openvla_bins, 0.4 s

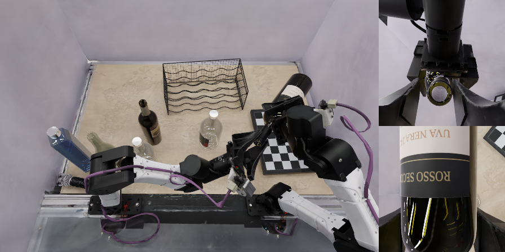R 254 -34 712, 6 -54 84, 50 74 44, 73. L 198 39 640, 82 -44 -36, 57 71 41, 42. Camera 949, 0 -48 -88

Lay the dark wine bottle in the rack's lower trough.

128 131 162 124 146 98 95 97 112 106 111 125 118 123
